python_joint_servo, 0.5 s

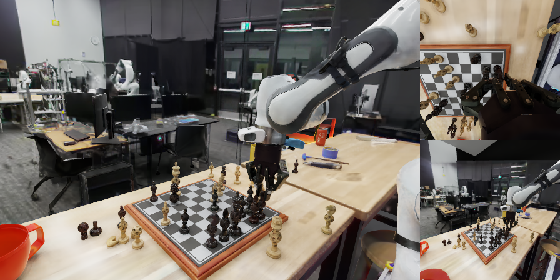R joints 26 -25 -38 -155 -21 133 -85, 377 -73 97, -1 0 -100, -100 0 1, 24. Camera 28 472 418, 72 -65 -25, -66 -75 5
arm.servo_j([0.452, -0.434, -0.671, -2.702, -0.358, 2.323, -1.491])
arm.gripper.move(0.024)

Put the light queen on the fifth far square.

arm.servo_j([0.437, -0.547, -0.619, -2.648, -0.349, 2.157, -1.489])
arm.gripper.move(0.023)
